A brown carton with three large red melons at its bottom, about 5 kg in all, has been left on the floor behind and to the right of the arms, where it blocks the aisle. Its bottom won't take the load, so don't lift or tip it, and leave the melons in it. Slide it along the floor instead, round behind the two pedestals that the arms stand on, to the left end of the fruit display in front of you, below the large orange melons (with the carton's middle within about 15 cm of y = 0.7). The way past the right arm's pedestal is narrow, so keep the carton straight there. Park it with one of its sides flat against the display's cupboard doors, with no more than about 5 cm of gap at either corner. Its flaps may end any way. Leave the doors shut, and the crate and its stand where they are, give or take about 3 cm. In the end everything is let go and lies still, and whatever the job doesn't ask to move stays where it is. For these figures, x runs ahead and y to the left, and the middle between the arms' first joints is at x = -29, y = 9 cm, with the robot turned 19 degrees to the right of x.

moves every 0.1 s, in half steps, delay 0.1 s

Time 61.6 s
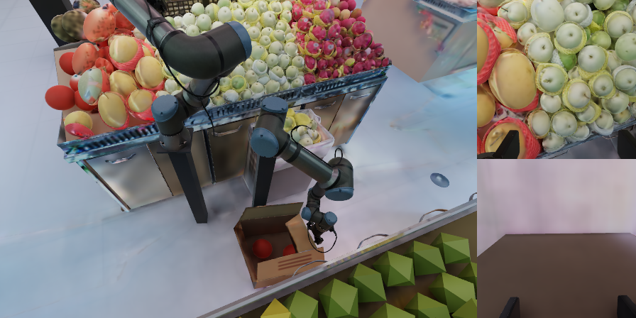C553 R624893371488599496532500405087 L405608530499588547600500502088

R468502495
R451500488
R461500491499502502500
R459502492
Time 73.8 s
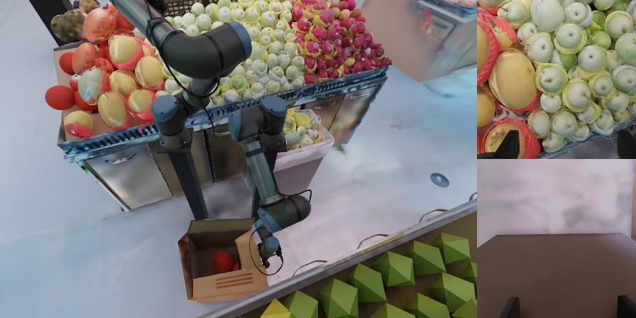C553 R534893336489599497525500403087 L405608530499588547600500502088

R452500494
R432498491
R457498496
R426498491
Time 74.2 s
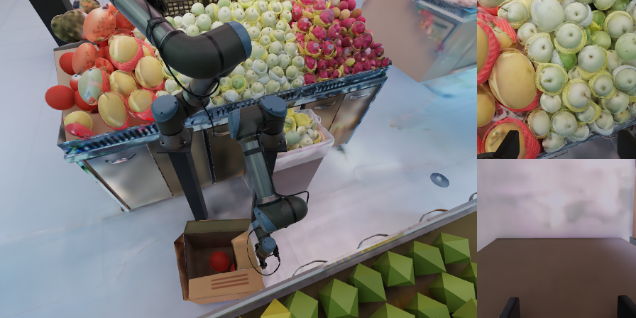C553 R528893335489599497526500403087 L405608530499588547600500502088

R462498495
R462500493
R474502497
R460502495501500502500
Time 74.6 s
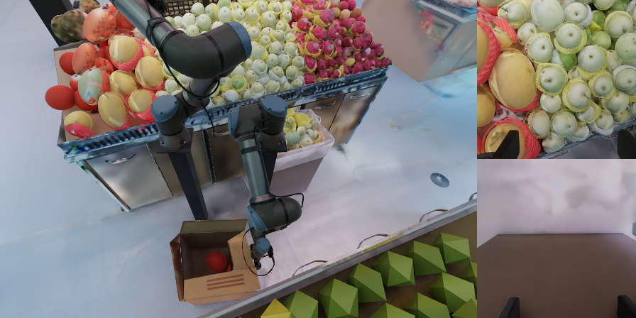C553 R523893334489599497525500403087 L405608530499588547600500502088

R445502495
R459500498
R434500491
R471498498
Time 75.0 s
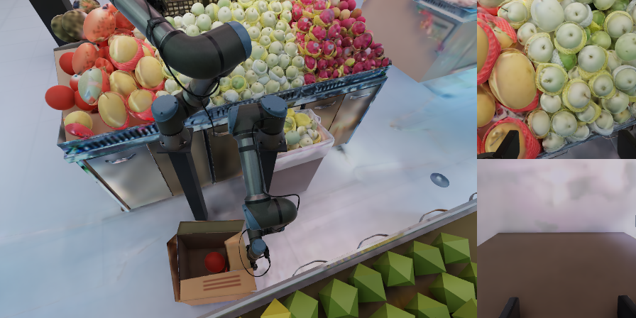C553 R517893333488599497525500403087 L405608530499588547600500502088

R441498489
R471498494
R464498494
R460500493
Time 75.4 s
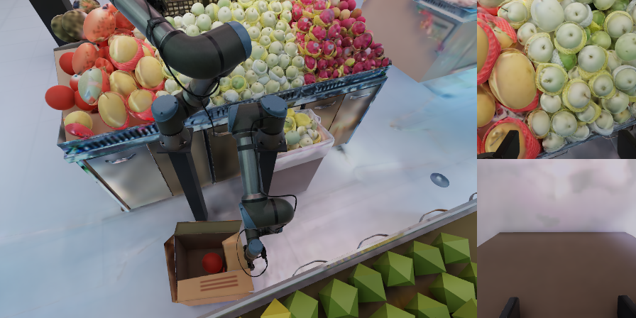C553 R512893333488599498525501403087 L405608530499588547600500502088

R459498490
R453498489
R500500500500500500500
R500500500
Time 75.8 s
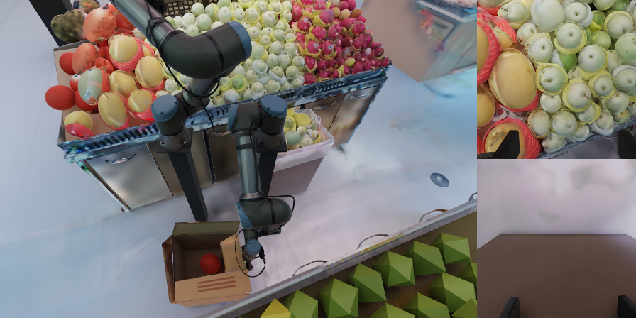C553 R508893333488599498526501403087 L405608530499588547600500502088

R529500502
R515500498
R508500500
hold
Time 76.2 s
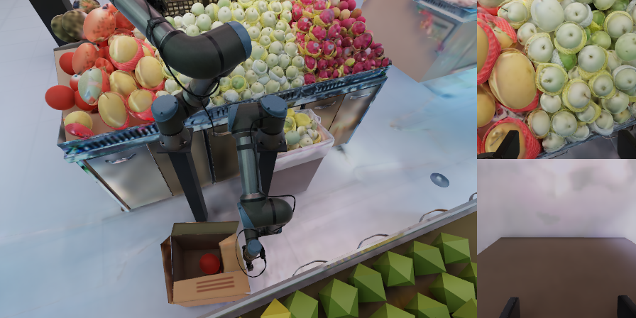C553 R510893333488599498525501403087 L405608530499588547600500502088

hold
R496500501498502501500
R492498498498506501500
R488498499498506501500
R485500500
R484500497
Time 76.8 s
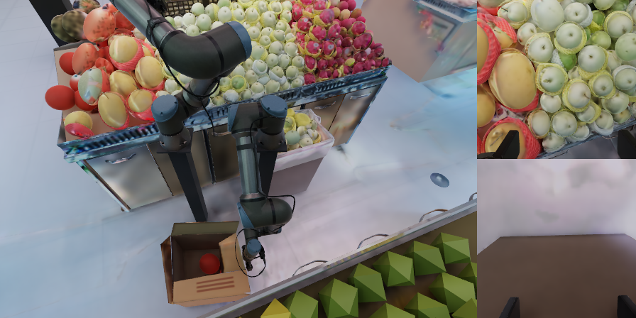C553 R509893333488599497523500403087 L405608530499588547600500502088

R483500495
R480500498
R478500498
R470498497
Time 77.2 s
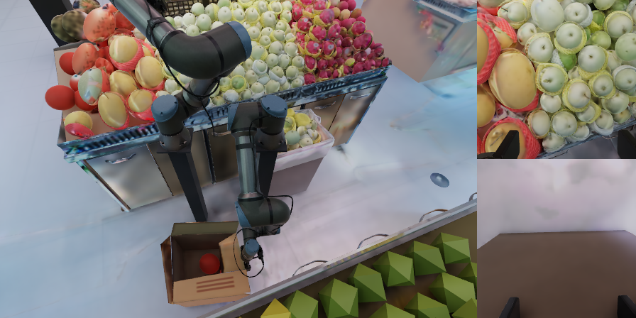C553 R507893332488599497523500403087 L405608530499588547600500502088

R463498498
R459498497
R462498493
R448500487
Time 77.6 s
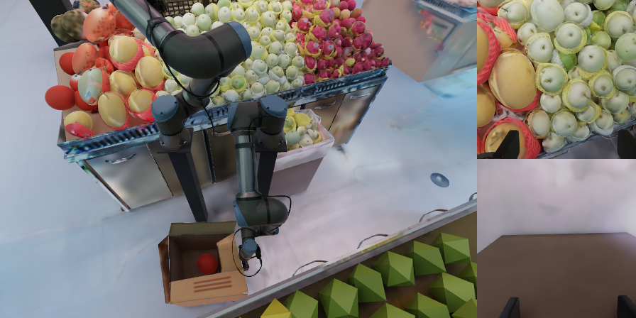C553 R504893333488599498523500403087 L405608530499588547600500502088

R439500489
R454498493
R421498485499500504500
R471500500
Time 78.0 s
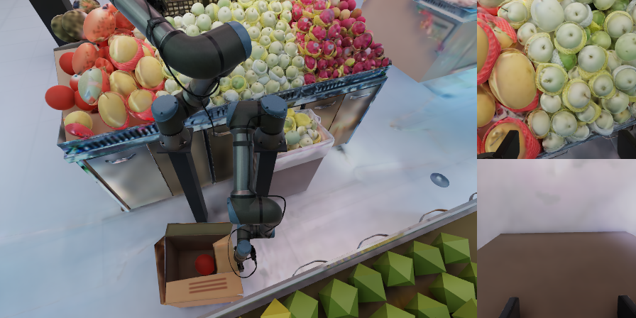C553 R498893332488599497523500403087 L405608530499588547600500502088

R435500487
R500500500
R500500500500500500500
R523500509
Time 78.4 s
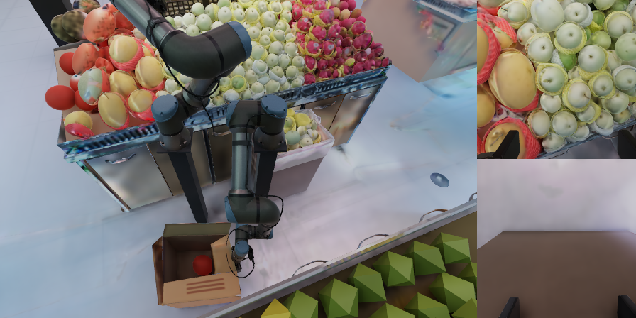C553 R493894332487599497524501403087 L405608530499588547600500502088

R514500502
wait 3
R497498497498504499500
R493498496498506501500
R487498496498506501500
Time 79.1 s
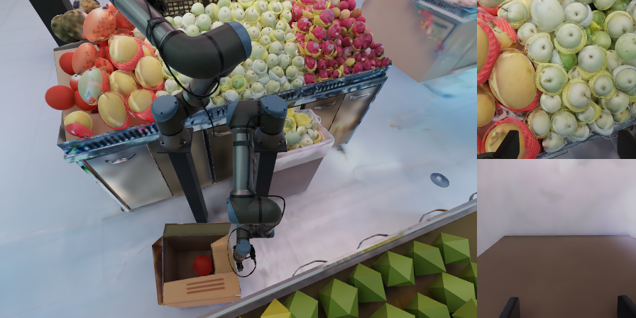C553 R495894333488599498524501403087 L405608530499588547600500502088

R484500497
R484500497
R484500499
R481500501
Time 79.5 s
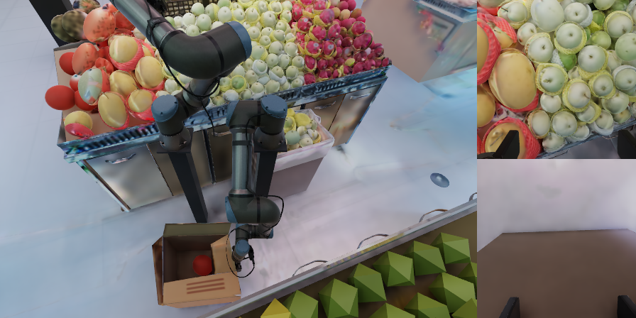C553 R493893332487599497521500402087 L405608530499588547600500502088

R475500501
R466498501
R463498498
R461498497
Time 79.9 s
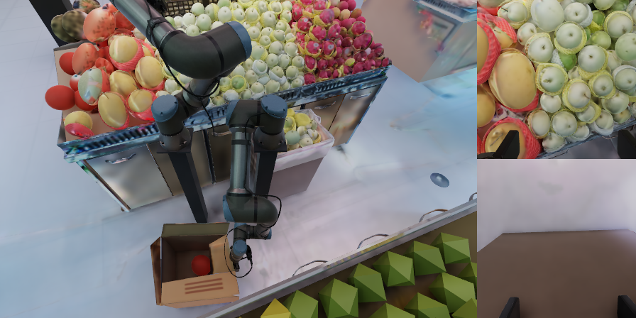C553 R490893332488599497522500402087 L405608530499588547600500502088

R443498496
R463496498
R433496495
R500500500
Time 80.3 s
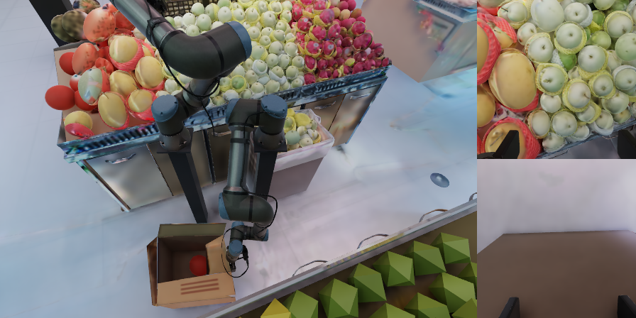C553 R485893332488599497522500402087 L405608530499588547600500502088

R500500500500500500500
R533502501
R528498498
R511500499
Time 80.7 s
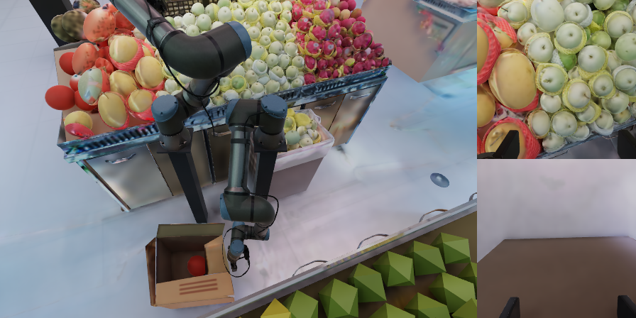C553 R487894332488599497522500402087 L405608530499588547600500502088

R508500500
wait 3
R492498498
R483498495499502502500
R478498496
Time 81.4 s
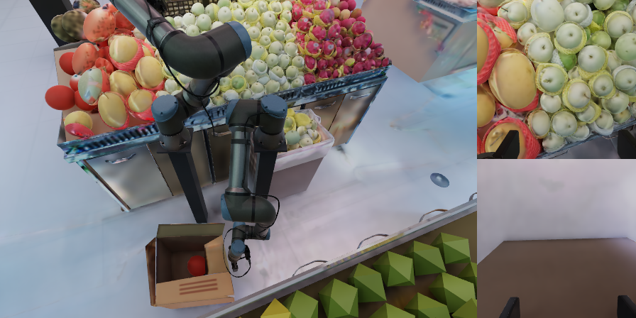C553 R487893332488599497522500402087 L405608530499588547600500502088

R483498495
R486498498
R484496497
R480496498500498500500
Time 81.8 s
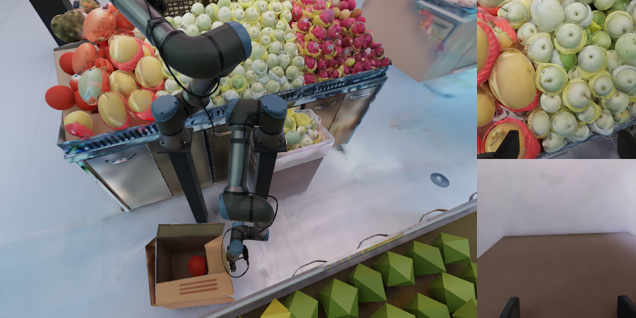C553 R484893332487599497521500402087 L405608530499588547600500502088

R477498500
R473498500
R466498503500498500500
R459498505
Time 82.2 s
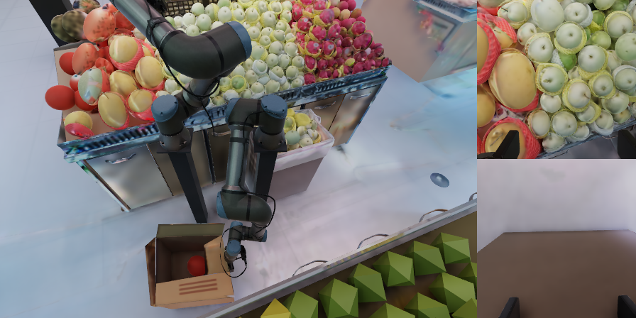C553 R481893332488599497522500403087 L405608530499588547600500502088

R453496503499496502500
R441496504
R463498504
R462500502499498502500
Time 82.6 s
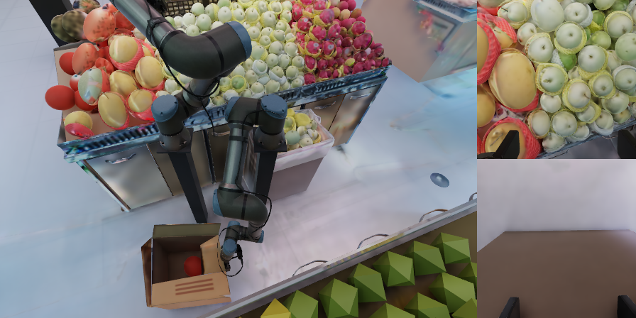C553 R475893332487599497524500403087 L405608530499588547600500502088

R460500503
R472498502
R466498501500498500500
R448496500
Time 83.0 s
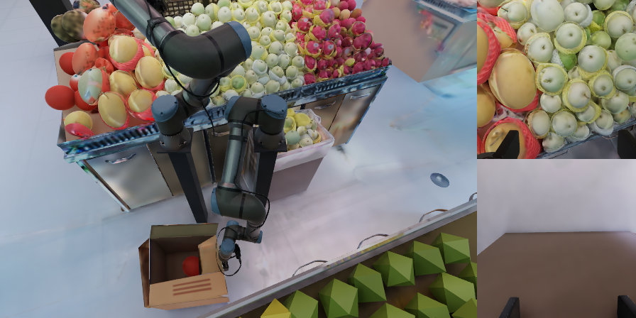C553 R471893333487599496525500403087 L405608530499588547600500502088

R456496500499498502500
R444496500
R500500500500500500500
R500500500
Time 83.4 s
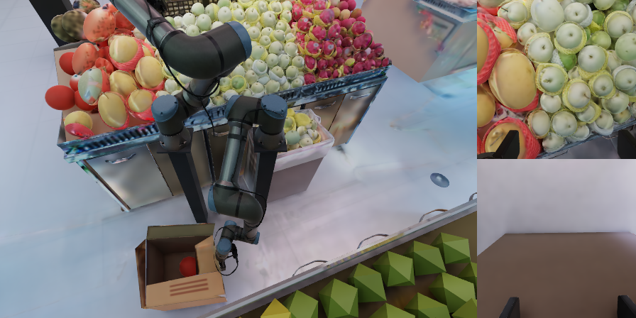C553 R467893333487599496526500404087 L405608530499588547600500502088

R521502500
R510500503
hold
hold
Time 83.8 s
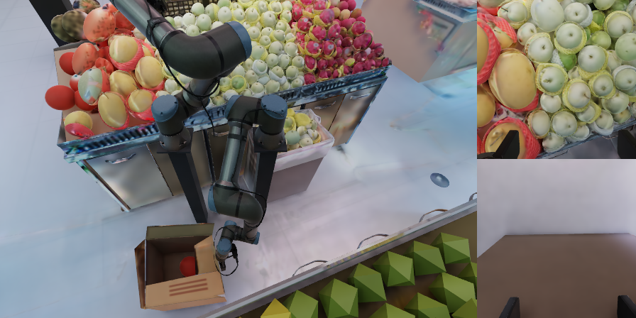C553 R468893333488599497526500403087 L405608530499588547600500502088

hold
hold
hold
R502510499499500502500
R506522502499502504500
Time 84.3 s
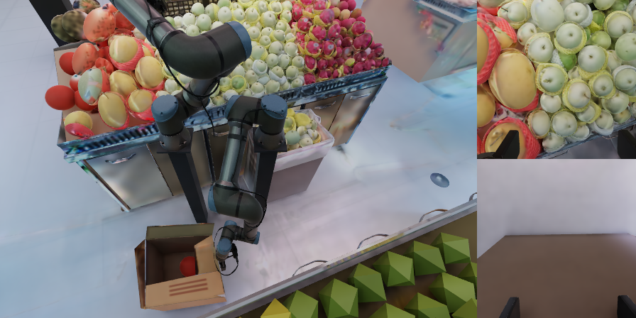C553 R469893333488599496526500403087 L405608530499588547600500502088

R509534505498504506500
R508526509
R501514504
R493502504
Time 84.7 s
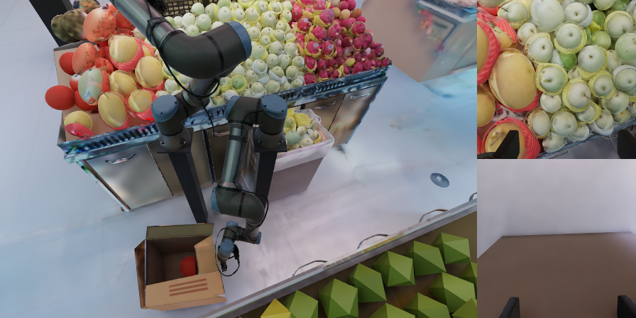C553 R470897333485599495524499403087 L405608530499588547600500502088

R487500502
R484500506
R480498503502498501500
R479498502
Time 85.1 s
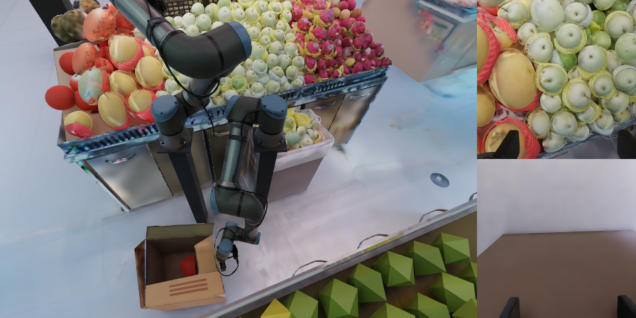C553 R468897333485599496525500403087 L405608530499588547600500502088

R477496502
R475498501500498500500
R474496503
R470496502
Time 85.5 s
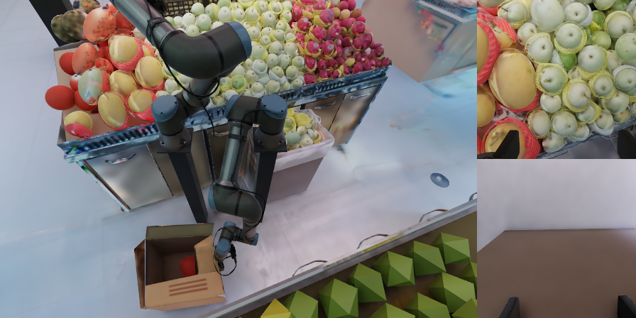C553 R464896333485599496526500404087 L405608530499588547600500502088

R472496502499498502500
R470496502
R471494500
R471494500
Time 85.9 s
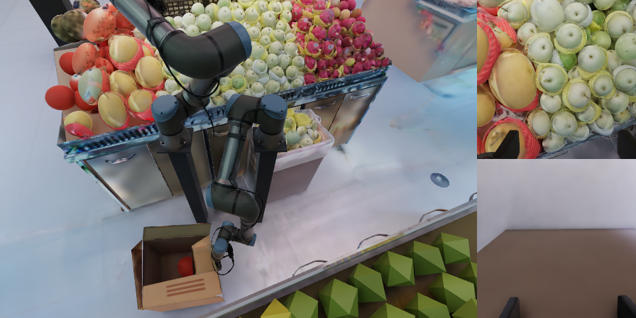C553 R461896334485599496528500404087 L405608530499588547600500502088

R471494500500498500500
R470494497
R471494498
R470494496498498501500
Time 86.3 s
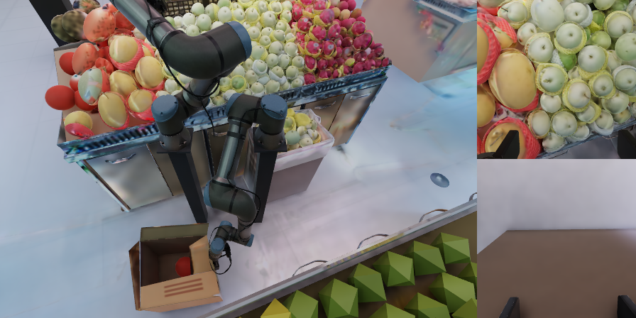C553 R457896335486599496529501404087 L405608530499588547600500502088

R470492497
R468492495
R471494498
R470494497499498502500
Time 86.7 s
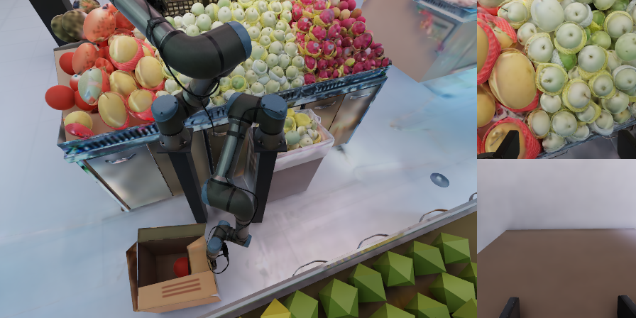C553 R453895335486599495530500405087 L405608530499588547600500502088

R470496497
R470494497
R460492495
R471494500499498502500
